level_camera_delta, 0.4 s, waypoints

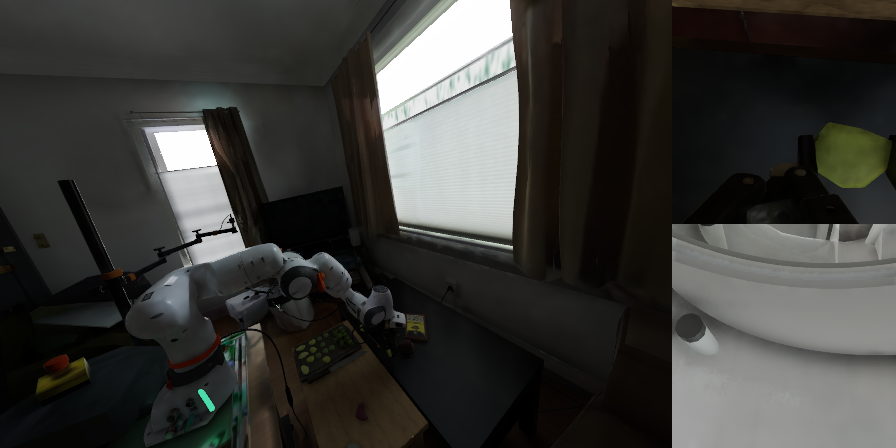R 113 840 743, 1 100 -1, -47 1 88, 37. Camera 885, -4 22 97, 98 18 0

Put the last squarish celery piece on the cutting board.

R406413506500500501463
